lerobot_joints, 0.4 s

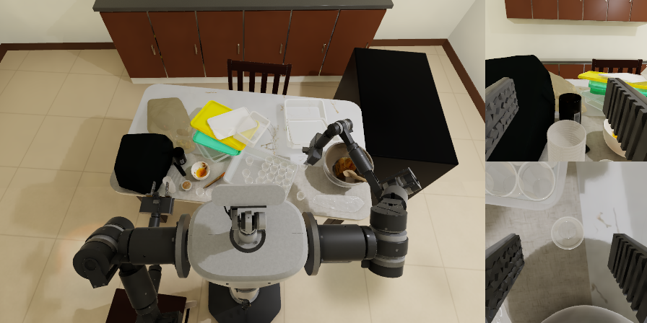R joints -52 57 56 -83 54 94 -48, 549 -340 128, 5 20 -98, 96 -28 -1, 57. L joints -44 -103 96 -117 25 -26 -10, 373 397 200, 99 -7 12, -7 -100 0, 56. Camera -179 15 1399, 49 -1 -87, -2 -100 0
{"right_j1.pos": -52.3, "right_j2.pos": 57.0, "right_j3.pos": 56.3, "right_j4.pos": -83.5, "right_j5.pos": 54.3, "right_j6.pos": 93.5, "right_j7.pos": -48.2, "right_grip.pos": 71, "left_j1.pos": -44.3, "left_j2.pos": -103.4, "left_j3.pos": 96.3, "left_j4.pos": -116.9, "left_j5.pos": 24.9, "left_j6.pos": -25.8, "left_j7.pos": -9.7, "left_grip.pos": 70}

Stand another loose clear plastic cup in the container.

{"right_j1.pos": -53.5, "right_j2.pos": 57.8, "right_j3.pos": 55.9, "right_j4.pos": -81.2, "right_j5.pos": 53.3, "right_j6.pos": 91.2, "right_j7.pos": -49.7, "right_grip.pos": 72, "left_j1.pos": -44.3, "left_j2.pos": -103.4, "left_j3.pos": 96.3, "left_j4.pos": -116.9, "left_j5.pos": 24.9, "left_j6.pos": -25.8, "left_j7.pos": -9.7, "left_grip.pos": 70}
